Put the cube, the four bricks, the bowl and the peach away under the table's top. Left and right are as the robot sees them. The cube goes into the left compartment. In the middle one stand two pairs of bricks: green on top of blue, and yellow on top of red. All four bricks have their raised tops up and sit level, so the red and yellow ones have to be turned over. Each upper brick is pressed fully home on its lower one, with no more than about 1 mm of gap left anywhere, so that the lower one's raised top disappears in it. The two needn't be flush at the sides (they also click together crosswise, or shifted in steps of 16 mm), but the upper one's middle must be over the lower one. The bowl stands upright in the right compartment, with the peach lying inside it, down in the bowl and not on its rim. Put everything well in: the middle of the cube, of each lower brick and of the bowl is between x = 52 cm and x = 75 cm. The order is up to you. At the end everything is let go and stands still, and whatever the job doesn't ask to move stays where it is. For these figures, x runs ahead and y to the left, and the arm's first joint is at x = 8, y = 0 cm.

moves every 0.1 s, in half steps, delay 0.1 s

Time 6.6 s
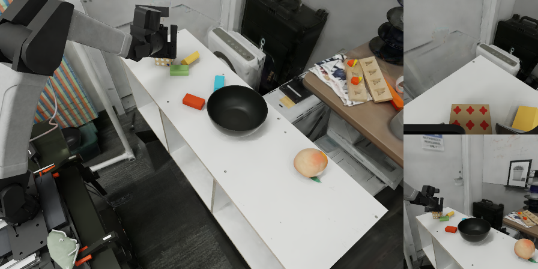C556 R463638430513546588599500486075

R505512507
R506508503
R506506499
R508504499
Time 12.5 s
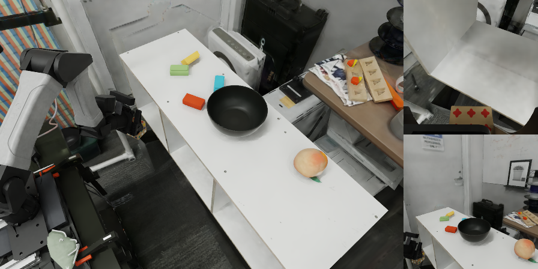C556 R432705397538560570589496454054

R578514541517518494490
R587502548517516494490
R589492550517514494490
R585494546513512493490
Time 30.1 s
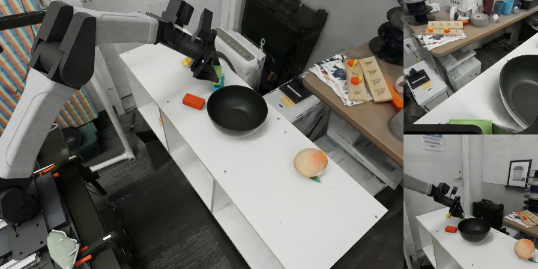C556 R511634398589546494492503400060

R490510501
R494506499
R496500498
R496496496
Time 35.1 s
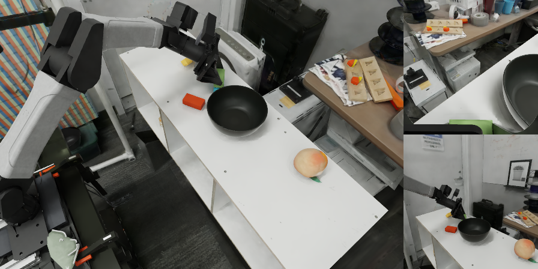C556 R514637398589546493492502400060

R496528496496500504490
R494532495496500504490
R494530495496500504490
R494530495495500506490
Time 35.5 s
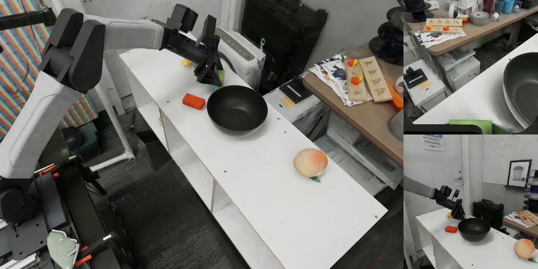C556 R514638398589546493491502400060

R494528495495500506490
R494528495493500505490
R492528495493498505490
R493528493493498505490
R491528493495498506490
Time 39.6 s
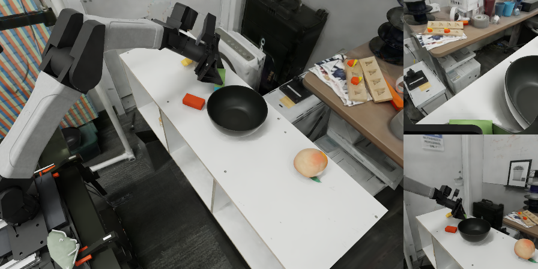C556 R515635399590544494492503400060

R511452505511504491490
R504488498
R499518494
R495532491491500505490
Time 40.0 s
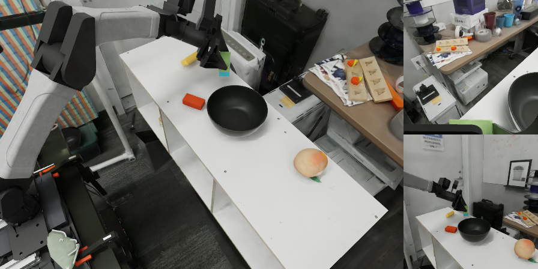C556 R517623402593538496491513401060

R495532491491500505490
R495532491491500505490
R495530491491500505490
R495530491491500505490
R495530493494500503490
R497528494494500503490
R496526496496500504490
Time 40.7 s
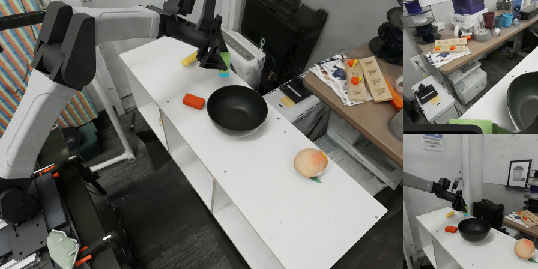C556 R517624401592538496490512401060

R498518498
R498510500
R500502500
hold
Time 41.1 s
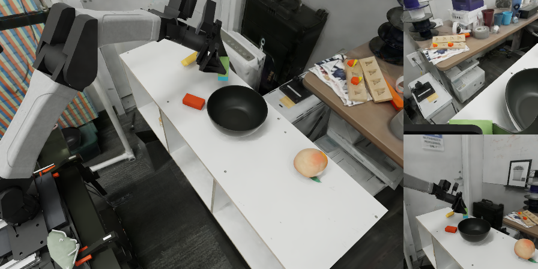C556 R516627400592539495490510401060

hold
R484492500500498500490
R466484498498496502490
R441476487498494504490
R427444484500494502490
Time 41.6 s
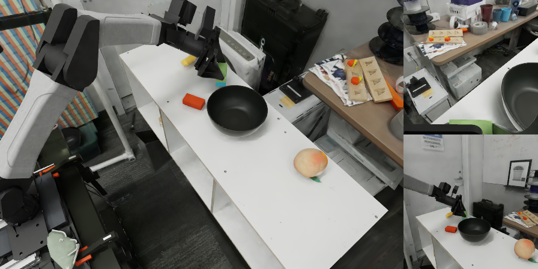C556 R513635396590543492490501400060

R436412497508494497490
R444396494515492494490
R450406476515494494490
R447428456508494499490
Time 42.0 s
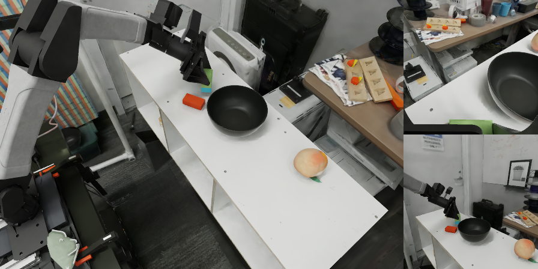C556 R501631391588546494495497400060

R466440476510494497490
R470446477512492497490
R469448468512492499490
R459448455510490501490
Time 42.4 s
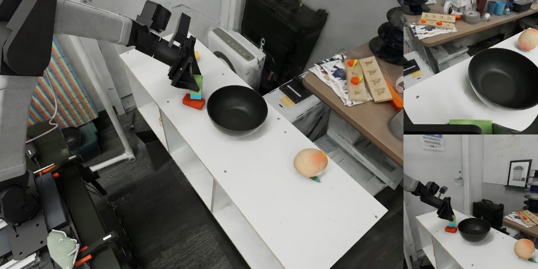C556 R495630382587548492495493400060

R472442477512490499490
R474442477514488498490
R473448471514488500490
R463456452510486503490
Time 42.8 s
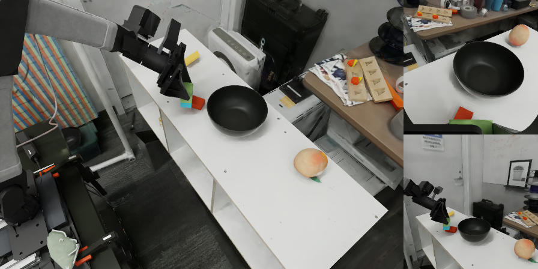C556 R487629371585552494499491400060

R475456471510490501490
R479462473512488499490
R475472469512488499490
R465482450510486503490
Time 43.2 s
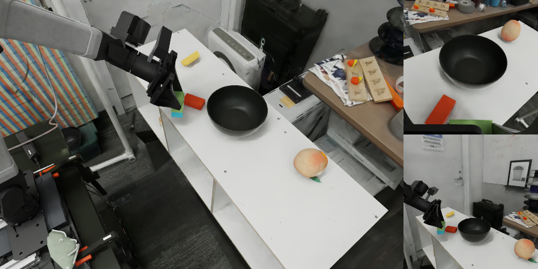C556 R483629363584554495501489401060

R479476470510488501490
R486482478512488499490
R488492481514486500490
R482508464514486502490
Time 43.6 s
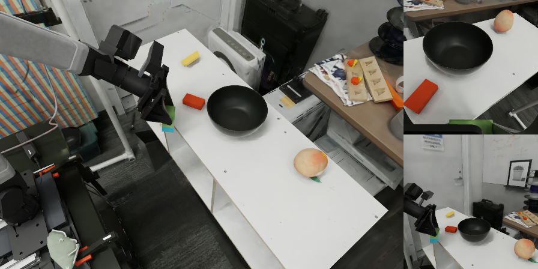C556 R477632352581558496505487401060

R491500477512488499490
R499506488514488498490
R504512498519486496490
R503526488519484496490
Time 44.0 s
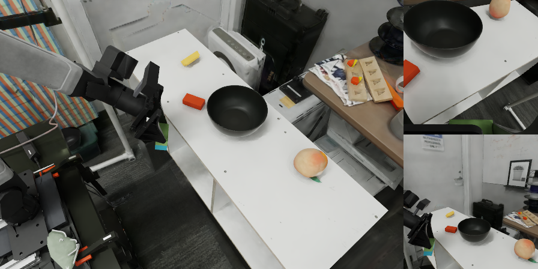C556 R473639342579562497508485401060

R506512497517486496490
R515516508517486494490
R524524519519484492490
R523546511517484494490
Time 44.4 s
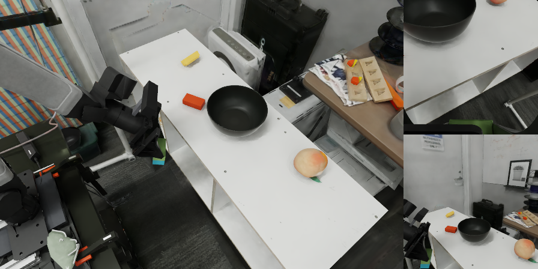C556 R472646336577564500511487401060

R517538508513486495490
R521536514515486494490
R533534526519484490490
R538548522519484490490
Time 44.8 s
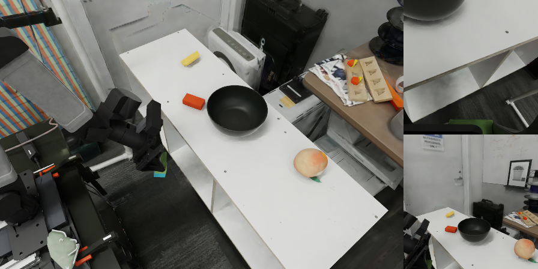C556 R472658331575567502514487402060

R530532521515486492490
R532530524517484490490
R539530529520484486490
R542546521520484486490
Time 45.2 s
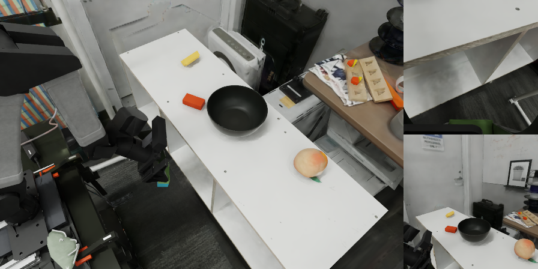C556 R473671329573568506518490402060

R536530522515486488490
R543524529518484484490
R556524536520484480490
R557540531520484480490
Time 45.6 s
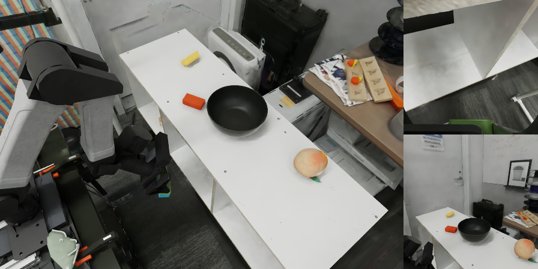C556 R473681325571570509521491403060

R545526525516486484490
R545526527516484482490
R555528532519482478490
R561544529519482478490
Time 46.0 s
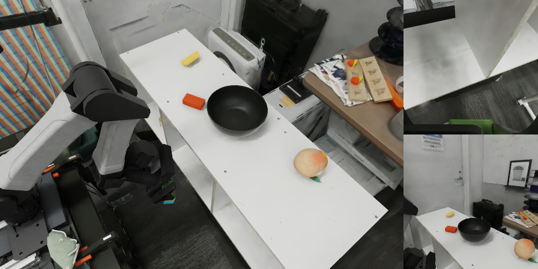C556 R475692324571569513524494403060

R550526524514486481490
R555524530514484481490
R566524538514484479490
R572540538514482479490
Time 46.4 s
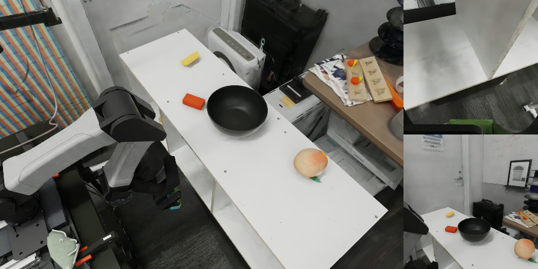C556 R480704324573565519527497404060

R577534545512482479490
R580522555510482479490
R572502556510482481490
R571488564508482483490
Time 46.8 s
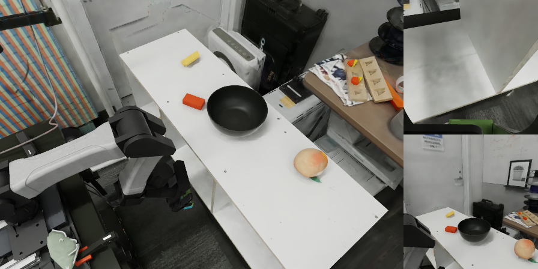C556 R489711327577560524530499405060

R563486567506482487490
R561490567505484489490
R541492551503486492490
R531502546502486496490
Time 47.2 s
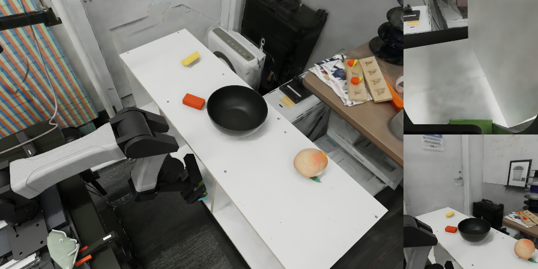C556 R501709334580552529534500406060

R524510541500488498490
R530510542500488496490
R526504539501490494490
R521504532502490496490
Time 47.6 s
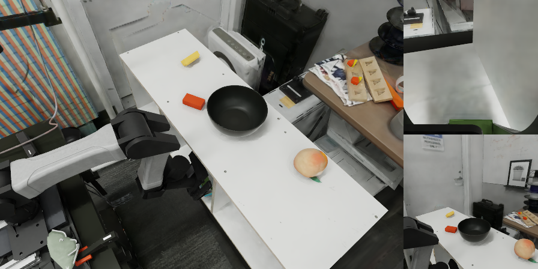C556 R506711339581550532537500407060

R515508526502492496490
R513512524502492496490
R512506521500492496490
R512506519500492496490
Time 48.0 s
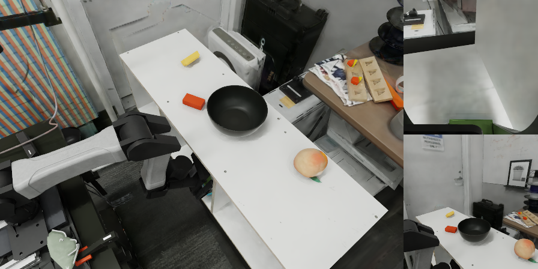C556 R507714340581549532537500407060

R516502520503492494490
R518504522503494492490
R510506519503494494490
R502506514502494498490
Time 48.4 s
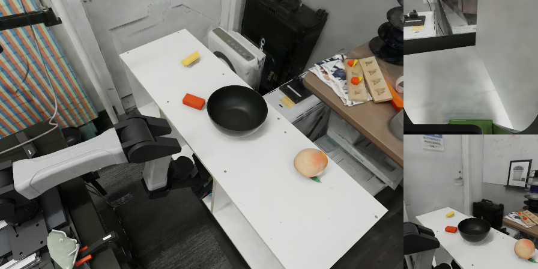C556 R509715341582546533538499407060

R499504512502494500490
R497504512500494502490
R496504514500494502490
R497504512500494502490
R497504512
R497504510
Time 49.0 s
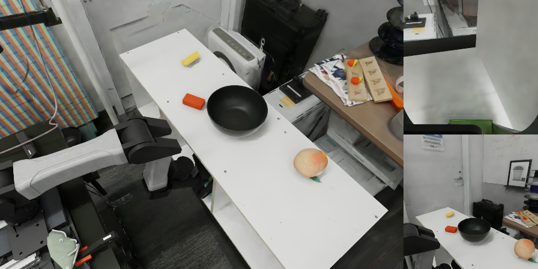C556 R510715341582546534538499408060

R497504508
R495504506
R496504504
R496504504
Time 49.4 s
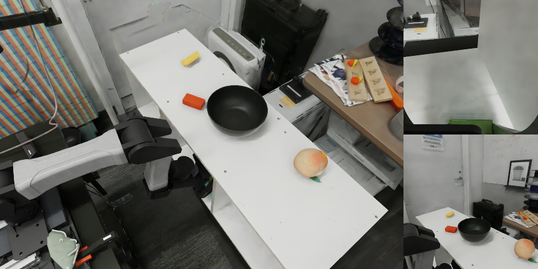C556 R510715342582546535539499408060

R496504504
R496504502
R496504502
R496504500
R496504500
R496504500
R496504500
R496504500
R496504500500500502515
R496504500500500502515
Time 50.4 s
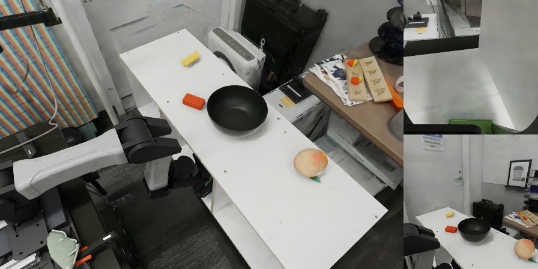C556 R510715342582546535540499408060

R496504500500500502514
R502496498
R517482496505504492500
R523476496505504489500
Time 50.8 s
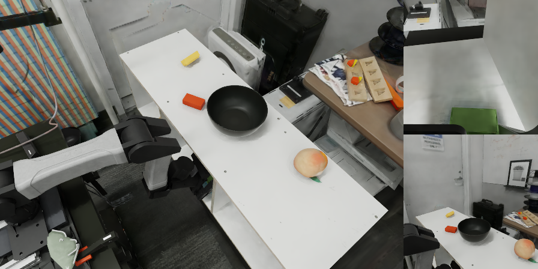C556 R506718342578551536542500409074

R522476498505504489500
R520476502503504488500
R516480502503502490500
R512486499503502494500
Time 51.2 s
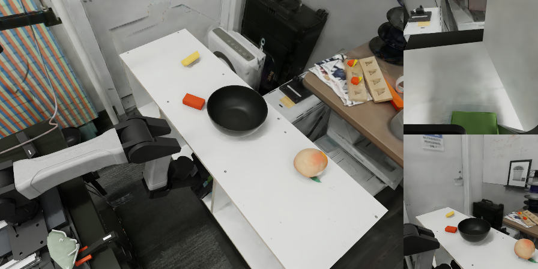C556 R508717343580548537542500409074

R491478493500500500500
R469468487495500506500
R450458478493500511500
R458442481495500508500
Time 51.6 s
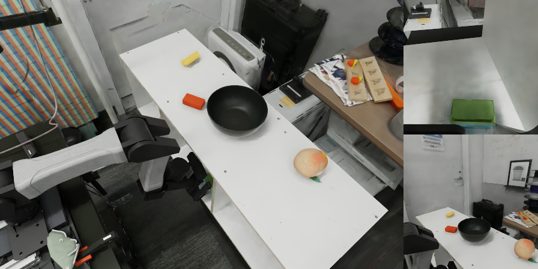C556 R499717338576555535542500409074

R479436492500502502500
R477450487500502500500
R464468480500504500500
R457480473498504502500
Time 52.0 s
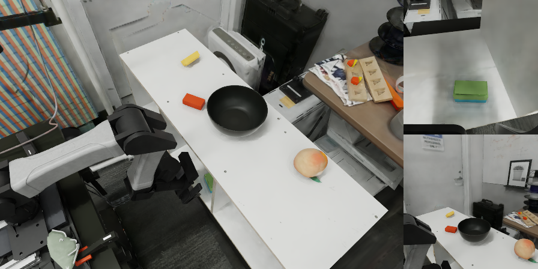C556 R492711335574558534541500409074

R464462464498506504500
R479436457500508502500
R503392454502508498500
R527362455504508496500
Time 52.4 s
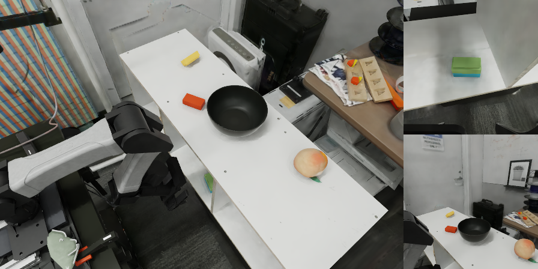C556 R480706325570566528538499407074

R545346461505504492500
R544348465502500496500
R532362463500498502500
R517378460497496508500
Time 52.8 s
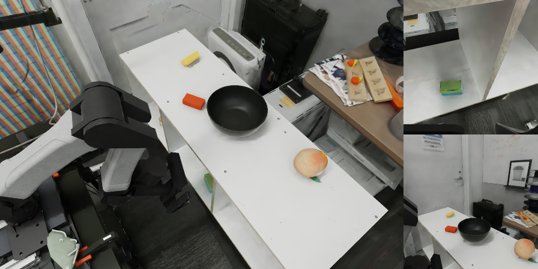C556 R488682318576560526531501405074

R509388457494496513500
R505396456494496517500
R509400457494496519500
R513406459494496521500
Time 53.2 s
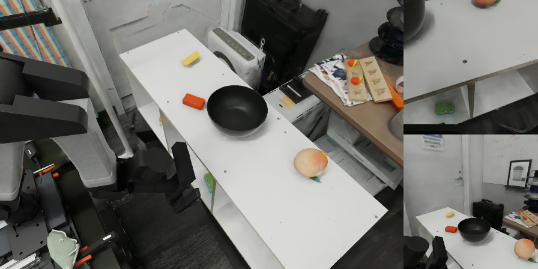C556 R496657311580555524528501404074

R532414467494496521500
R547420477494496521500
R549446493494496521500
R545468507494496521500
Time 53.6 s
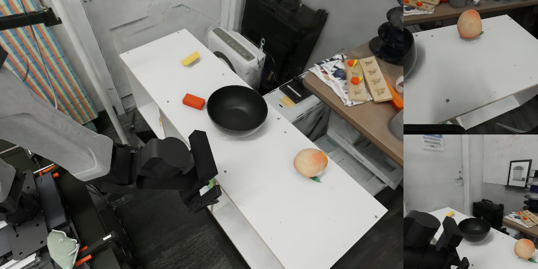C556 R508639306580555522526500403074

R541482515494496521500
R523502511496496522500
R529510513494498519500
R534510518494500519500
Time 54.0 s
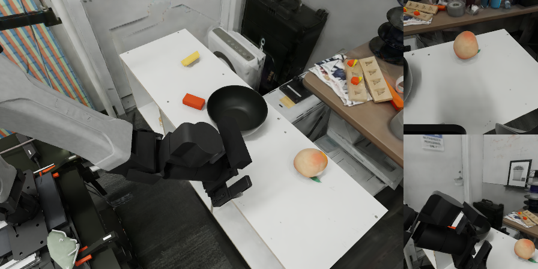C556 R519631307580557521526500403074

R554500524494500515500
R544494521497500512500
R544492519497502512500
R546496519496504514500
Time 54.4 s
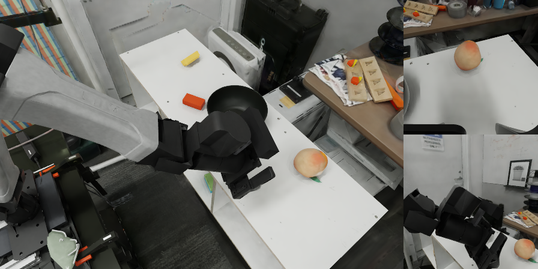C556 R529629310578558522527500404074

R559498527496506514500
R542502525496504514500
R540504525496504514500
R542506523496504514500
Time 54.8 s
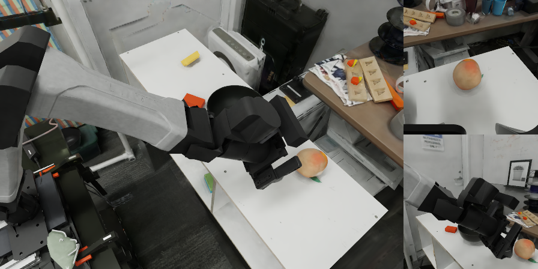C556 R541625314579558520525500403074

R552504524496506514500
R534508520496504514500
R522510517496504514500
R515514514496504516500
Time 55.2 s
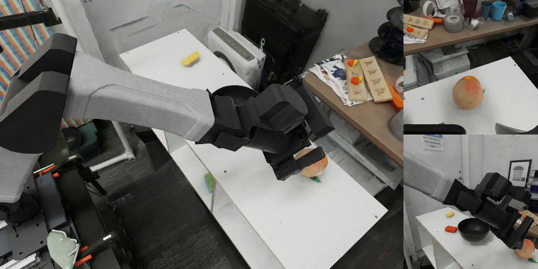C556 R551623318579559519523500403074

R517514514496502514500
R511516513496502514500
R503516510496502514500
R501516510497502512500
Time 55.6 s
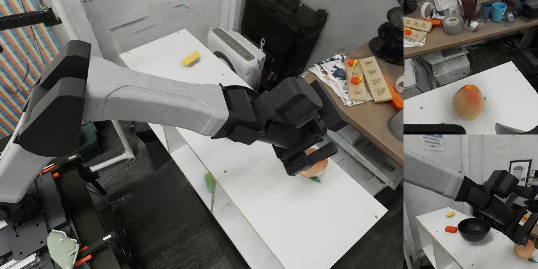C556 R556622319578559518522500403074

R501516510497500512500
R501516510497500512500
R503514510497500510500
R501514510497500510500
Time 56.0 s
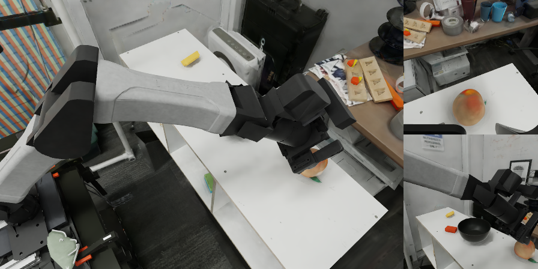C556 R559621320578560518522500402074

R495516509497500510500
R491516507497500510500
R487518505497500510500
R489516505497500510500
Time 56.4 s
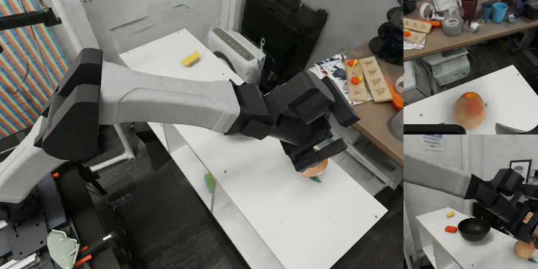C556 R560621321578560518522500402074

R489516505497500510500
R489514505497500508500
R489514505497500508500
R492512503
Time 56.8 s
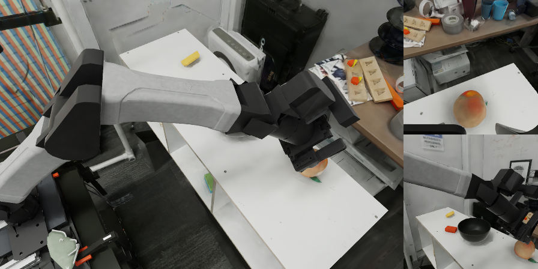C556 R559622321576562517522500403074

R496508502
hold
R502496498
R504494498
